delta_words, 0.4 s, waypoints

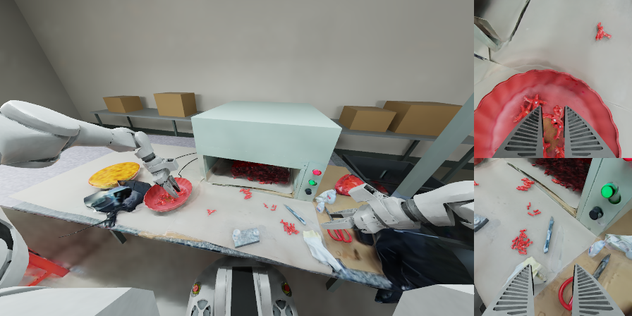R 382 496 346, -33 82 46, 81 0 58, 72. L -340 545 553, 29 96 4, 14 0 -99, 38. Base. Camera 594, 0 50 87, 100 0 0

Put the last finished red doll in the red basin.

R right 0 close 1 L right 6 up 15 near 2 tipright 1 open 24 B500500500
